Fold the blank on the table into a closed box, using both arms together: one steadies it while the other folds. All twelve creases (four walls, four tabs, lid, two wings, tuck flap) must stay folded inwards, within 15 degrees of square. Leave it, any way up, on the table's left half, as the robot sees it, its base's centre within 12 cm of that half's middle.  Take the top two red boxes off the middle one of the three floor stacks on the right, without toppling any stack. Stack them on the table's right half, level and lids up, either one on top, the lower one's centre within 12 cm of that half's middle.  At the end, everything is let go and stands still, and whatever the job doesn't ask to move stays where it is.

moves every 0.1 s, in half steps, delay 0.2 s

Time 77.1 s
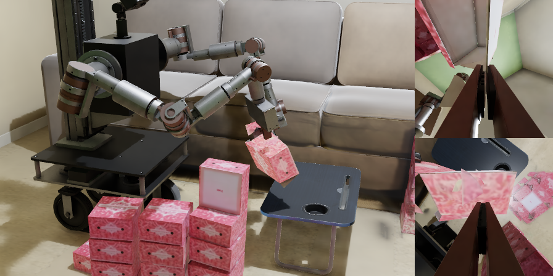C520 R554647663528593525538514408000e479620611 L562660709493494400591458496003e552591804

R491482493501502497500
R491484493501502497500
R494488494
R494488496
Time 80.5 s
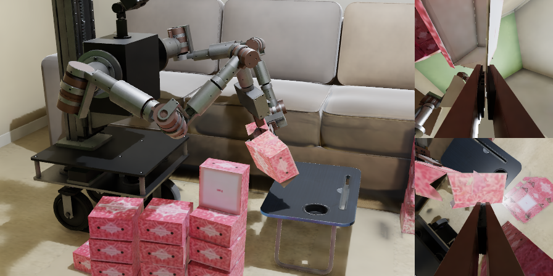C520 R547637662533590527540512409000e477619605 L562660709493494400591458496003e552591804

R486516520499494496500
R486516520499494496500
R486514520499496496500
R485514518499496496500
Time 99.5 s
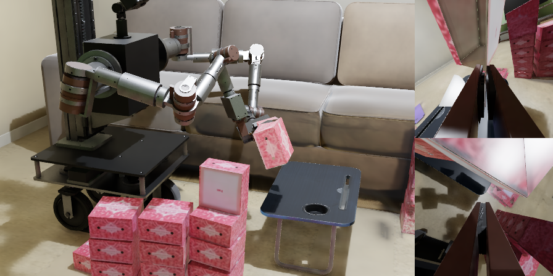C520 R537652678538591485518476405000e483612622 L558671714521514403408536485003e558603833

R524506491
R523506494
R521498494
R523492494
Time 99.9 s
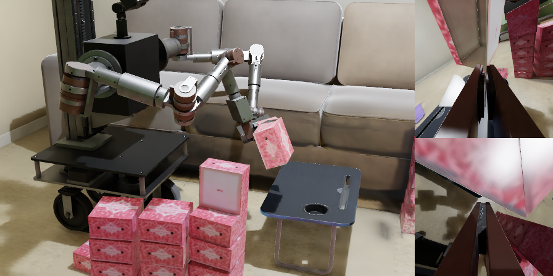C520 R542654676538591485518476405000e483612622 L558671714521514403408536485003e558603834

R525490493
R523488494
R514492497
R515494499
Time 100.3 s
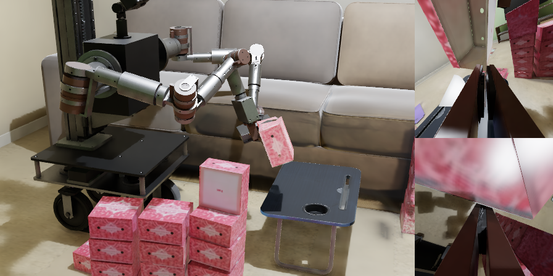C520 R547653674537592484518476405000e484611623 L558671714521514403408536485003e558603834

R523492498
R518492498
R502492499
R492494501
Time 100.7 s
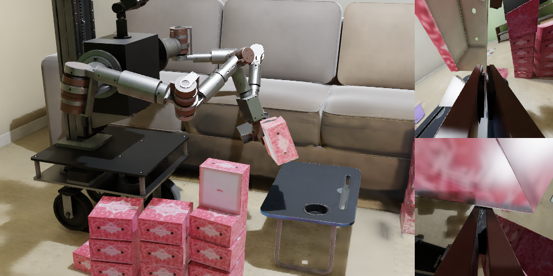C520 R551651673537591484518476405000e484609624 L558671714521514403408536485003e558603834

R485490501500500500514
R479486501500500500506
R479484501
R479484501
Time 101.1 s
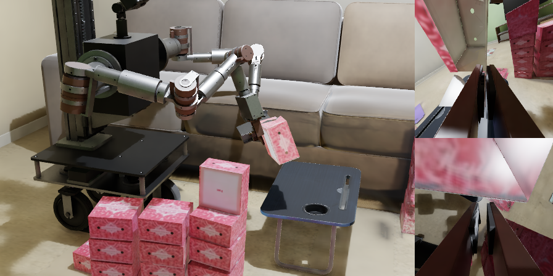C520 R548649674537591484518475405006e484608624 L558671714521514403408536485003e558603834

R480484503
R479484501
R487490500
R492486503500500500523
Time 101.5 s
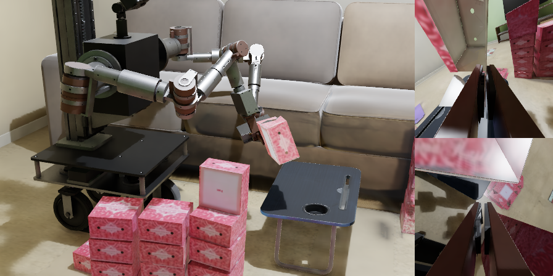C520 R543645674537591484518476405003e484607623 L558671714521514403408536485003e558603834

R489480504500500500523
R489476504500500500505
R489476504
R491480505
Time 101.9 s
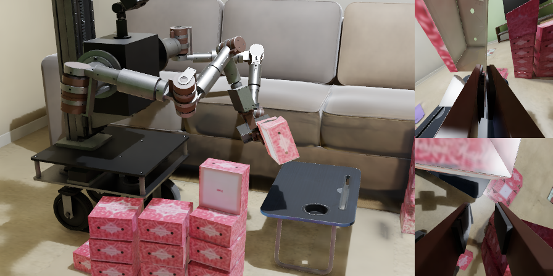C520 R541642674537591483518475405026e485605623 L558671714521514403408536485003e558603834

R493482505500500500523 Le500508506
R492480503500500500523 Le501508508
R493480505502500499505
R493482505
